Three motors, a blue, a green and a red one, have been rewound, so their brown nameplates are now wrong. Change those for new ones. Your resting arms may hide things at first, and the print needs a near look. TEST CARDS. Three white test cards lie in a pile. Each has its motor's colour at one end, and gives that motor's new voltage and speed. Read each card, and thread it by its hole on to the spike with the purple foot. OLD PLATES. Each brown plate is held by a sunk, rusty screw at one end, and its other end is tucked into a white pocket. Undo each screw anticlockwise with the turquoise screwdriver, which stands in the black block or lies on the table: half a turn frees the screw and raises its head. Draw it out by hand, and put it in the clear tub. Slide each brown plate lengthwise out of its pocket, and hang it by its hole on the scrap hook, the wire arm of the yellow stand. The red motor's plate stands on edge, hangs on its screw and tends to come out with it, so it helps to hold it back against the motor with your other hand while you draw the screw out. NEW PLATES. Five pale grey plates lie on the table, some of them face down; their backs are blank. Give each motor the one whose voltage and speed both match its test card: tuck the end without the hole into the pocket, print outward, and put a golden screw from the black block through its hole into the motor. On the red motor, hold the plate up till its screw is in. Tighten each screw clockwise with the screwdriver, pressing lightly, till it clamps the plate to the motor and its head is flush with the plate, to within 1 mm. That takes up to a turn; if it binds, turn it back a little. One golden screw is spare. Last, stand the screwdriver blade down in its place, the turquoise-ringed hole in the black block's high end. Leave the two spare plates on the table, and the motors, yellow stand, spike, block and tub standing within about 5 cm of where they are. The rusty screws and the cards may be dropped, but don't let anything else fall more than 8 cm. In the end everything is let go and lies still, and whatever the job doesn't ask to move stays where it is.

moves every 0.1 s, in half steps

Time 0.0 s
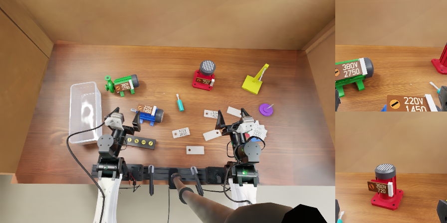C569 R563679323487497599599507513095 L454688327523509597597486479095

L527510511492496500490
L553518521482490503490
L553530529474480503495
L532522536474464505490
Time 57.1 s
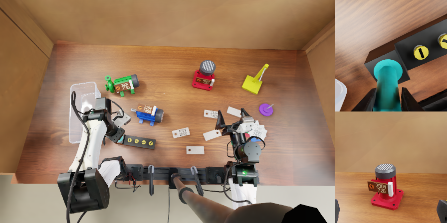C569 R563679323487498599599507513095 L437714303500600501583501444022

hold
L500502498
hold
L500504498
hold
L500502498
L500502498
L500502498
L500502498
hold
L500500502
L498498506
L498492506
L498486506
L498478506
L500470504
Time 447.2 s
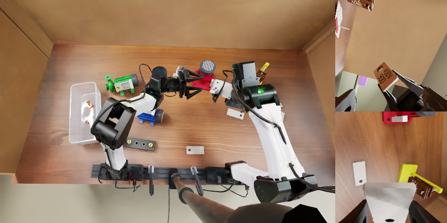C569 R565670338514586549528449581040 L535674351599502510499406535063

R500500500512580547490
R500500500517610565490
R500500500522628575490
R498500500522636581490
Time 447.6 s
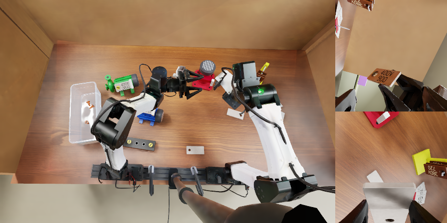C569 R565670338514586549576459551040 L535674351599502510499406535063

R498500500522640583490
R498500500522640583490
R498500500522642585490
R498498500524642585490
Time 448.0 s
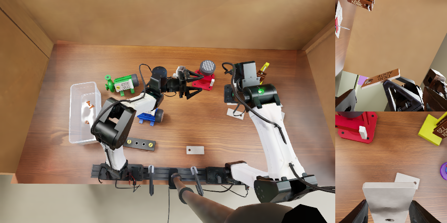C569 R565670338514586549599493484040 L535674351599502510499406535063

R498500500524642585490
R498500500524642585490
R498500500524642585490
R494502508524598575490
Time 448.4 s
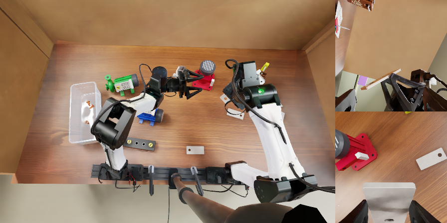C569 R565670338513586550562532428040 L535674351599502510499406535063

R489504517527554565490
R483512515527518555490
R474520505522498547490
R468524508522488545490
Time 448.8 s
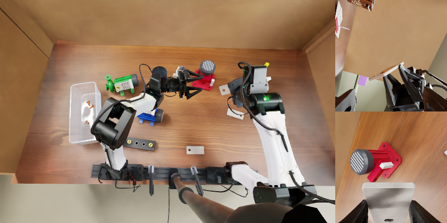C569 R565669344501577564537559428040 L535674351599502510499406535063

R464524508524484543490
R464524508524482543490
R462524506522480543490
R462522506522480543490
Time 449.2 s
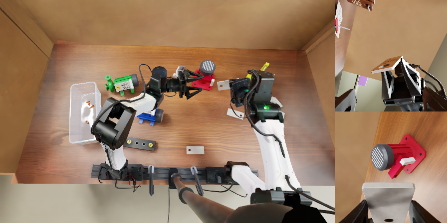C569 R564671348485563576526577441040 L535674351599502510499406535063

R460522504524478543490
R460520502522478541490
R462520496518480537490
R464518494514480533490
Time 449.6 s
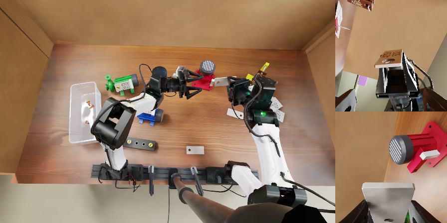C569 R561672352470547583514588456040 L535674351599502510499406535063

R468518494514482531490
R472518493513482529490
R472524493511484529490
R474528491505486522490
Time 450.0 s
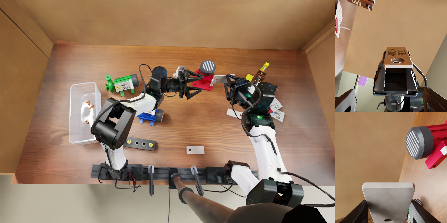C569 R559671354462531587505595468040 L535674351599502510499406535063

R477532485497488516490
R483526485494490510490
R487520487496492506490
R489520488496492504490
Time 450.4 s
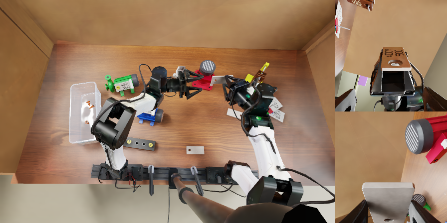C569 R558672354458530586501594467040 L535674351599502510499406535063

R489520488498492502490
R492516490498494500490
R494510492
R496504496
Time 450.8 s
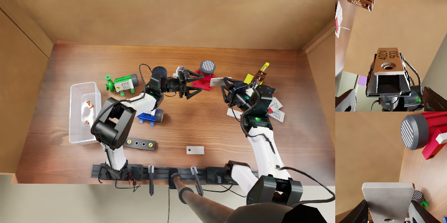C569 R557674353456531584500594466040 L535674351599502510499406535063

hold
hold
hold
hold
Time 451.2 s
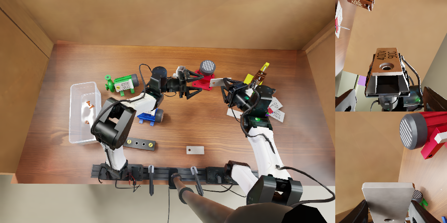C569 R557675352456531584501594466040 L535674351599502510499406535063

L512500501
L524500503
L534500504
L540494506
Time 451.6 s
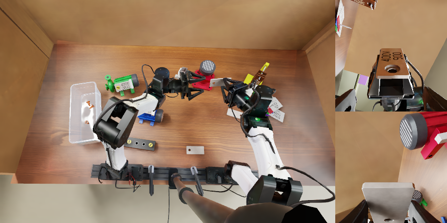C569 R557675352456531584501594466040 L537675350600503509500407536063

L539488510
L539488512
L537490512
L533492510
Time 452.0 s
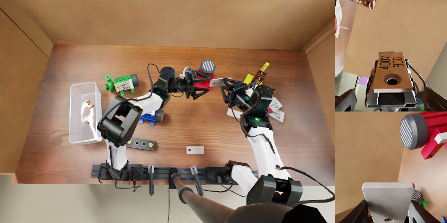C569 R557675352456531584501594466040 L543675351600503509500406535063

L528490509
L520490509
L520490509
L522490509
